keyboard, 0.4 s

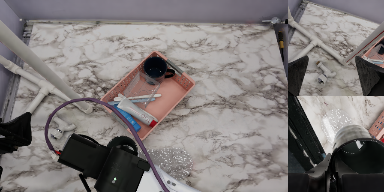R -79 582 4, -31 95 8, 33 3 94, 7. L -333 483 115, -4 20 98, 96 -27 9, 86. Camera 756, 0 94 34, 100 0 0

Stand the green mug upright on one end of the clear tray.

R> a16 f32 s27 q4 j1 x7
